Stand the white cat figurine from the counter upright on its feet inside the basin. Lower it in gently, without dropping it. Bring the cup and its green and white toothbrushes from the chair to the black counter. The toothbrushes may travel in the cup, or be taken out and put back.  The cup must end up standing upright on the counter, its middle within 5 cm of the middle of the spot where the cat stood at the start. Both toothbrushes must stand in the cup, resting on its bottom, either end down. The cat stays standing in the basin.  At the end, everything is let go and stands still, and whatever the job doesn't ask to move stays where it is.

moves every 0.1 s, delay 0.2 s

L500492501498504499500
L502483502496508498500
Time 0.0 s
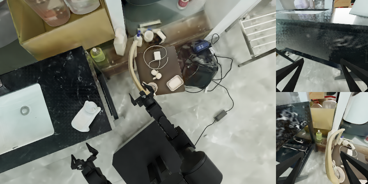C583 R499753286444537574579499561099e579764201 L417753199440536572577502563099e481762100

L497466503495511501500
L496455504495513502500
L496451504494515502500
L497452504493516501500
L495452504494515503500
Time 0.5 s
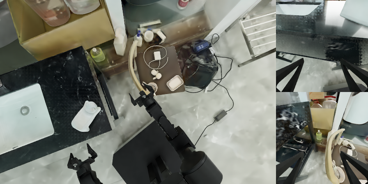C583 R499753286444537574579499561099e579764201 L419746200459551576588501548099e466760101

L497454504494515502500
L498457503493515501500
L497455504493515502500e429455505
L498460506492515500500e430447504
L497466504489515502500
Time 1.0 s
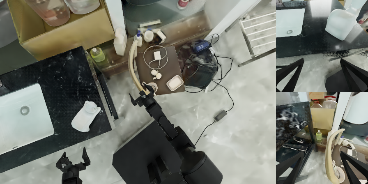C583 R499753286444537574579499561099e579764201 L420726203485562577598499520099e437749108

L500470514491515501500
L500475519490515502500e449434513
L499481524489514503500e455434519
L498485528489513504500
L500493521493509501500
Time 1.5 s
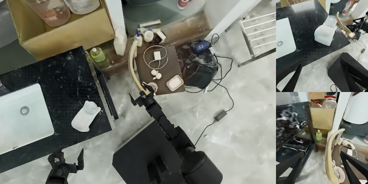C583 R499753286444537574579499561099e579764201 L423709209507573568599500489099e408722113

L502493524494508501500e485467524
L507494527491512501500e484458529
L500488523494509504500
L499491521495506501500
L506500519493508500500e494474523
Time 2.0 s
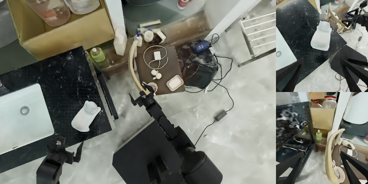C583 R499753286444537574579499561099e579764201 L424702220516582556595503469099e398701126

L504495520495508501500e494471522
L500492516497505502500
L500499510497502500500
L504500509497503500500e498480508
L503499508497504500500e497474505
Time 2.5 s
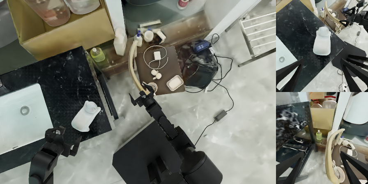C583 R499753286444537574579499561099e579764201 L425699228520586548591502459099e395690135

L498497507498503502500
L496499506498501501500
L499501506497502501500e499480506
L503497508498504500500e499473507
L499497505498502502500
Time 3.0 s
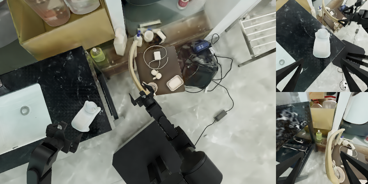C583 R499753286444537574579499561099e579764201 L427698231523587544589500454099e395683139

L497502502
L499504501
L500503501e500495500
L501503501
hold
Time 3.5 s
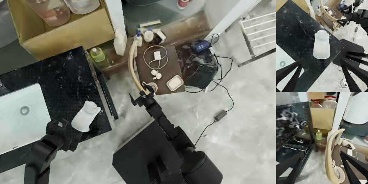C583 R499753286444537574579499561099e579764201 L427697233523588542588500452099e394677140

hold
hold
L502509505
L505518511501500499500
L508529516
L513538517500501498500e502503514
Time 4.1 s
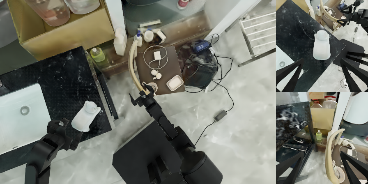C583 R499753286444537574579499561099e579764201 L427698234522588543588501452099e394676141

L514543515e502503513
L506538508
L506523509
L507524506
L506526504
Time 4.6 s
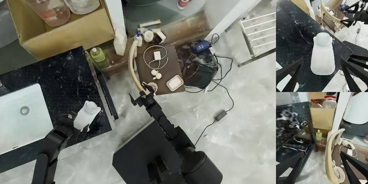C583 R499753286444537574579499561099e579764201 L430711242523586545588502452099e395678145

L505523503
L505519502
L505514501
L505513501
L505514501
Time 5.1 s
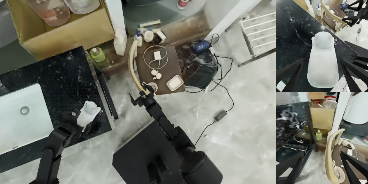C583 R499753286444537574579499561099e579764201 L431718243523587544588501452099e396681148

L505516501e501503503
L505516501
L504514501
L503508502
L504508501
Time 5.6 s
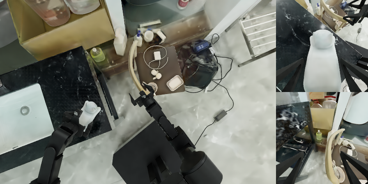C583 R499753286444537574579499561099e579764201 L432722244524587544588501452099e396682148

L504508500
L504507500
L504507500
L504507500
L503506500
L501504499
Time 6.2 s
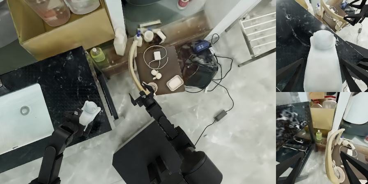C583 R499753286444537574579499561099e579764201 L432723244523587544588501452099e396682149

L500501500
hold
hold
L500500500501500499461
L501501500501500499461
L500501499500500500474
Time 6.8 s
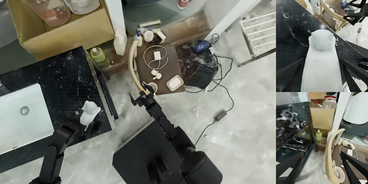C583 R499753286444537574579499561099e579764201 L433724244524587544587500451093e396683149

L500501499500500500474
L500501499500500500474
L499490499
L498480499
L491472500501497500490
L483466501502494501490
L471466503503489501490
L458469503505485501490
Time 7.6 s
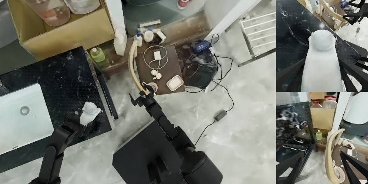C583 R499753286444537574579499561099e579764201 L432722243524588541588497453087e396682149

L465477501504488501490
L465482500503488501490
L464481502503487501490
L461481501503486501490
L456481500504485502490
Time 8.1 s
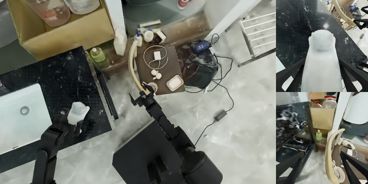C583 R499753286444537574579499561099e579764201 L419719243516588544595497470087e395680145

L456480500504485502490
L461480501504486502490
L459479501503485502490
L458479501504485501490
L459478500504486502490
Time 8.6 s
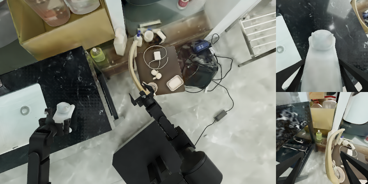C583 R499753286444537574579499561099e579764201 L403719242505589546600498494087e395679142

L458479499503485502490
L456479499503485502490
L460479500504486502490
L460480501504486501490
L460479502504486501490
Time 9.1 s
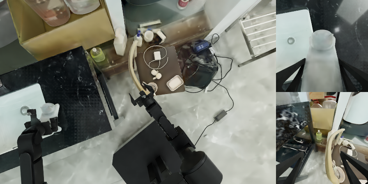C583 R499753286444537574579499561099e579764201 L386719241493589545598499517087e395678141

L461478502504486502490
L464481505504487502490
L466485507504487502490
L470487506503488501490
L471494505503489501490
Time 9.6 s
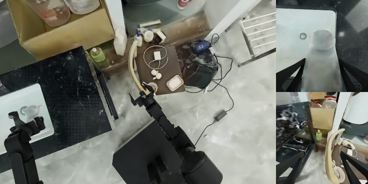C583 R499753286444537574579499561099e579764201 L368720239482589542592499540087e395677143

L469500506503489502490
L472505505502490501490
L478515503501492500490
L481522502501493500490
L482528501501493500490
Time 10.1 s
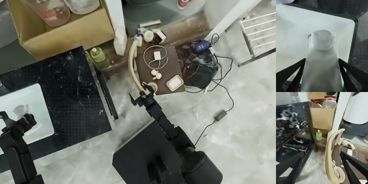C583 R499753286444537574579499561099e579764201 L354724241474588540583499556087e396679149

L488514502501495500490
L492513503501497500490
L492517506502498501490
L493526505501497501490
L497518503
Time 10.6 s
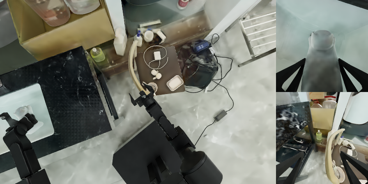C583 R499753286444537574579499561099e579764201 L348738240471588538578499563087e398684154

L498517502
L496515505
L498519505e505514508
L501515504e504512506
L501509505503499498490
